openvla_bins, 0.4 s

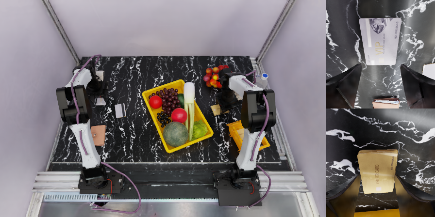R 313 -5 1082, 25 44 86, 24 83 -50, 55. L -354 -47 1115, 1 35 94, 100 0 -1, 65. Camera 963, -1 -50 -86

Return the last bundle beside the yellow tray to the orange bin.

129 114 96 128 128 128 132 128 128 128 128 128 128 192
